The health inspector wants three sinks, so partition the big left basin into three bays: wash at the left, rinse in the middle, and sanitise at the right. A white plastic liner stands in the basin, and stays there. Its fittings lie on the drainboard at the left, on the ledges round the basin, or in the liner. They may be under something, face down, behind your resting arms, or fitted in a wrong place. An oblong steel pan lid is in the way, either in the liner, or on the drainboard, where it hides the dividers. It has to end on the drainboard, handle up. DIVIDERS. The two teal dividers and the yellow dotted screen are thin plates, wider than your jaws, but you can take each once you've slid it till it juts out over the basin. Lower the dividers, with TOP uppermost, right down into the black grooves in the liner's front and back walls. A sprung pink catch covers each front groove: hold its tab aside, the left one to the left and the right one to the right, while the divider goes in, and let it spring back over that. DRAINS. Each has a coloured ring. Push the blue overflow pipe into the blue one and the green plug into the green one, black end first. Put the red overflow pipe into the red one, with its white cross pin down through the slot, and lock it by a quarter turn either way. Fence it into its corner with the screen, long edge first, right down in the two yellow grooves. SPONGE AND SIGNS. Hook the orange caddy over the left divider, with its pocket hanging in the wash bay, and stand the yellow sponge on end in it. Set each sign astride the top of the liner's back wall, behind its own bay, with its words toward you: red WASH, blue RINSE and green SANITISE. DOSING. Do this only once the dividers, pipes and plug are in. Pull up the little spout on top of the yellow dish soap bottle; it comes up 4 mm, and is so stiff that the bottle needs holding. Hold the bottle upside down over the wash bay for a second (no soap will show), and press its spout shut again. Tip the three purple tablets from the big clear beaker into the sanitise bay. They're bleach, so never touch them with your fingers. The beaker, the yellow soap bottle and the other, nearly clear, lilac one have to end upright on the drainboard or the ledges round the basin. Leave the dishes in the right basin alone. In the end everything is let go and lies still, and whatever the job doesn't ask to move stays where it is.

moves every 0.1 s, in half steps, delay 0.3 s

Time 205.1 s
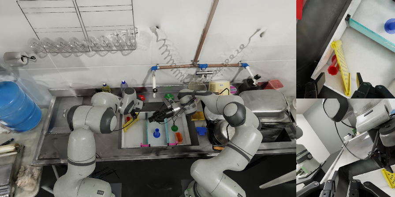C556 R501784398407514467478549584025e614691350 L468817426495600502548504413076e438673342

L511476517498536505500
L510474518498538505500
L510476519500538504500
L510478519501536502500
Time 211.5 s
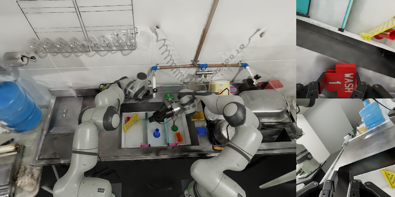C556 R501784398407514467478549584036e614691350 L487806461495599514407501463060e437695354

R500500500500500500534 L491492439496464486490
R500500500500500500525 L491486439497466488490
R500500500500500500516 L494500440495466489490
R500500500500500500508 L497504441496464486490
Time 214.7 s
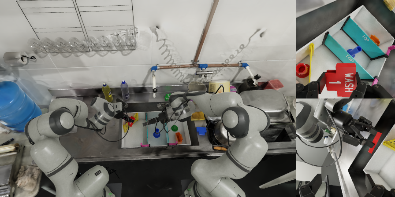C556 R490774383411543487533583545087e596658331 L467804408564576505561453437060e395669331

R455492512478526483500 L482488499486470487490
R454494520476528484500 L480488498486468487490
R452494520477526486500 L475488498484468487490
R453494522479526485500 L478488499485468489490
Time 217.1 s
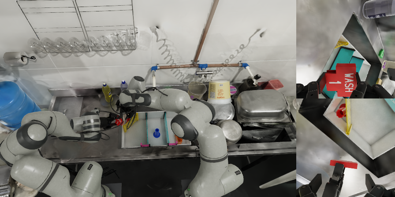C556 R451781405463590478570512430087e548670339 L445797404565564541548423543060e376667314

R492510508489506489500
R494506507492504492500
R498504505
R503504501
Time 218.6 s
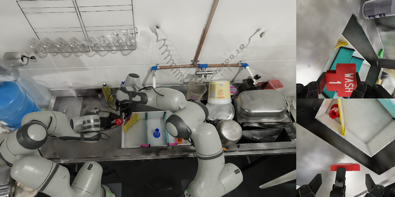C556 R449785406469590471567500426087e544676343 L445797404565564541548423543060e376667314

R492510497
R491516495
R491518495
R492514497
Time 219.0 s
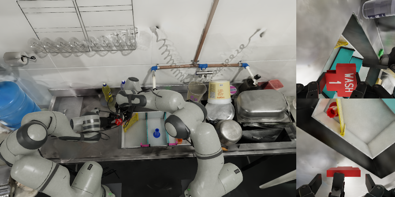C556 R448790404468590471567500426087e542678343 L445797404565563541548423543060e376667314

R492514497
R492514497
R493510499
R496504500
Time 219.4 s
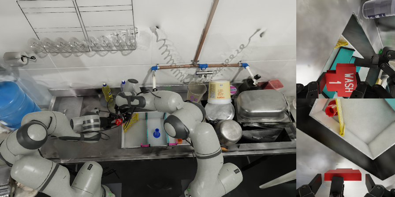C556 R447793403468590471567500426087e542679343 L445797404565563541548423543060e376667314

hold
hold
hold
hold
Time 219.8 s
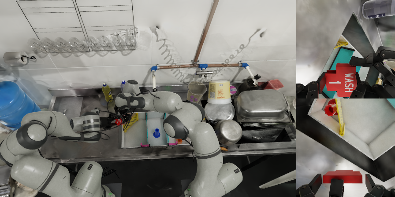C556 R446794403468590471567500426087e541680344 L445797404565563541548423543060e376667314

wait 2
R498500501501500502460
R500500500501500502460
R502500499500500500460
R502500499500500500460
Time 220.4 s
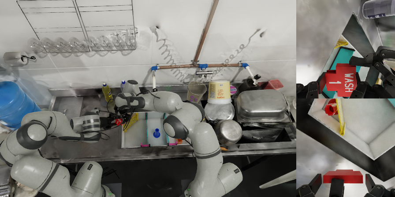C556 R446794403468590471567501426086e541680344 L445797404565563541548423543060e376667314

R500500500500500500460
R500500500500500500460
R500500500500500500460
hold
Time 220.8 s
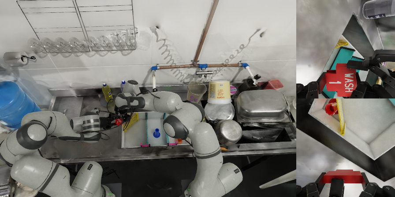C556 R446794403468590471567501426073e541680344 L444797404565564541548423543060e376667314

L500500500500500500520
L500500500500500500520
L500500500500500500520
L496502500498498501513
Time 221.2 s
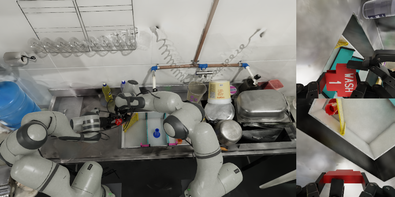C556 R446794403468590471567501426073e541680344 L444797404565564541548423543060e376667314

L496502500
hold
hold
hold
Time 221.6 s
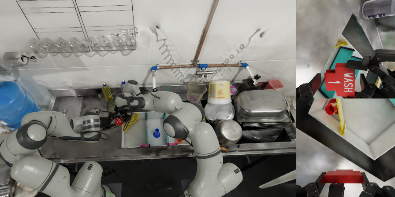C556 R446794403468590471567501426073e541680344 L445797404565563541547423543080e377667313

hold
R507502510509492501490 L480482489
R513506521517482499490 L461462475
R515506520517482499490 L457454470
R518504523517482499490 L453464472501510502500
R522506526521478498490 L448474481503516507500
R520506522516482497490 L451478486502514506500
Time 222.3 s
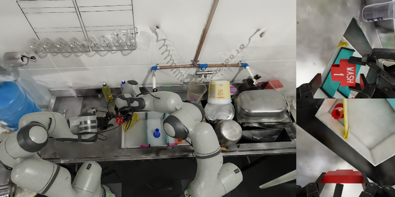C556 R447796406470592477574507433073e541680344 L438791400565564542548424544079e382660307

R523508529517480495490 L459470491495514515500
R533510542525476492490 L462462499487518525500
R536512543523480488490 L465442493493510529500
R529512533517482489490 L474438480503502523500
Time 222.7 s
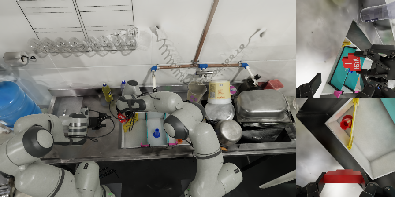C556 R451797411474595484583514445073e541679343 L429787398565567537556426538079e392652301

R527510534515482489490 L474450463508498518500
R516504523509492496490 L487464479507500510500
R505502507 L497478497504502505500
R510512519512488493490 L497500497
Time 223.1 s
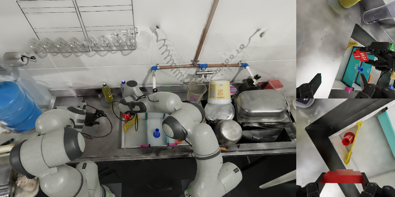C556 R458799419483598495591514461073e541679343 L421776395553579532570439536079e421643298

R526522541522476486490 L493502499
R524536551523474484490
R516542548522474486490
R507542547522472486490
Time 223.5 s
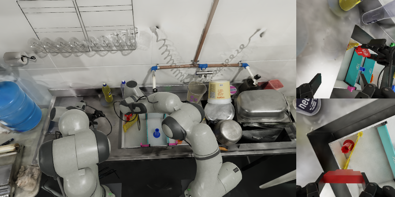C556 R461801424487599502595513470073e540681343 L420773394550580533573440534079e440644297

R503542538521474487490
R500526526513484490490
R500518526508492494490
R501512528505494496490
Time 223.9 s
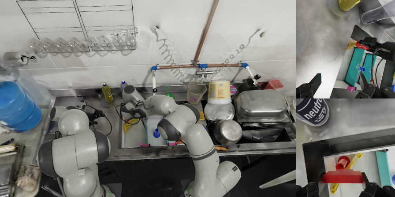C556 R464812433496598518600505495073e535687344 L420773394550580533573441534079e440644297

R501516528505492496490
R500516520506494498490
R500508515506496498490
R499506513
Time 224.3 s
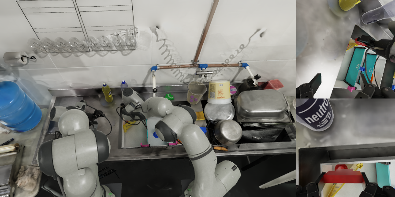C556 R464815438498598522600502500073e533692345 L420773394550580533573441534079e440644297

R499508513503496497490
R500508515503496497490
R501508508
R500506504
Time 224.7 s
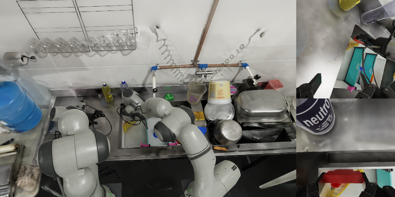C556 R464817440498597525600501503073e532695346 L420773394550580533573441534079e440644297

hold
R500498504
R500498504
hold
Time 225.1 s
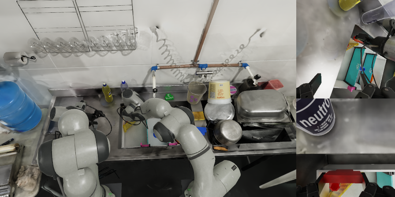C556 R464819441499597525600500504073e531697347 L420773394550580533573441534079e440644297

hold
hold
hold
hold
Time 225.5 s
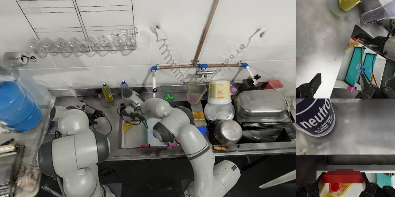C556 R464819442499597526600500504073e531698347 L420773394550580533573441534079e440644297

hold
R499506498
R498512496
R498514496
R500512500
R501510502
R498510501
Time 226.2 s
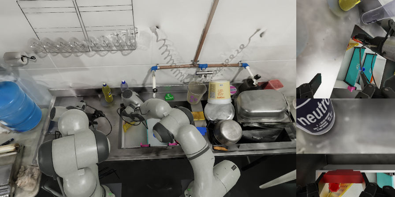C556 R464821441499597525600500504073e531698347 L420773394550580533573441534079e440644297

R498510501
R498510501
R500506500
hold
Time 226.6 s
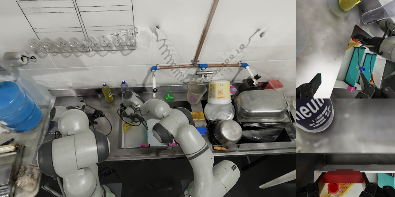C556 R464823441499597525600500504073e530700347 L420773394550580533573441534079e440644297

hold
hold
R500504500
R500512500
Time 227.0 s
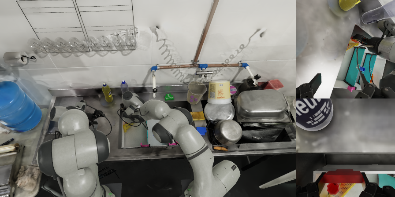C556 R464824441499597525600500504073e530701347 L420773394550580533573441534079e440644297

R500510500
R498512501
R498510501
R498510501
R501512502
R500512500
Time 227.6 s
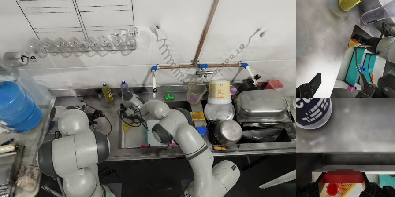C556 R464826441499597525600500504073e530702347 L420773394550580533573441534079e440644297

R498510501
R500510500
R500510500
R500510500
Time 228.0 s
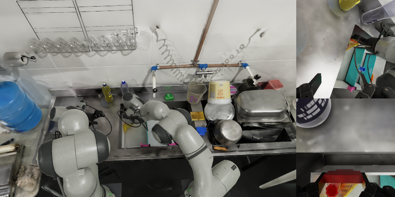C556 R464828441499597526600500504073e530703347 L420773394550580533573441534079e440644297

R500510500
R500510500
R500510500
R500510500
R500510500
R500510500
R500510500
R500510500
R500510500
R500510500
R500506500498500501514
R500502500498500501514
R500502500498498501514
R499500498500498500509
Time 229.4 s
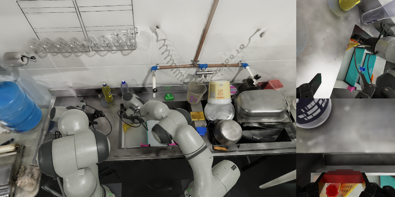C556 R464828441499597525600500504073e530704347 L420773394550580533573441534079e440644297

hold
hold
hold
hold
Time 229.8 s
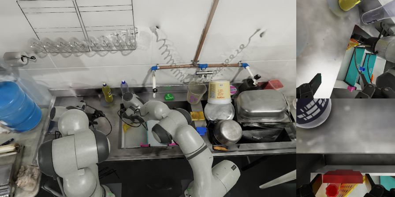C556 R464828441499597525600500505086e530704347 L420773394550580533573441534079e440644297

hold
R506462489
R510424476
R533430460503498501500
R551472452504496500500
R563504454507496501500
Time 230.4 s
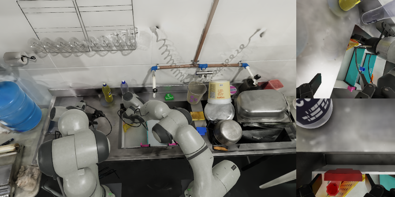C556 R464820440498597526600500505086e531698346 L420773394550580533573441534079e440644297

R537500474505498502500
R534486473506498499500
R544492466506496499500
R561498455507496501500
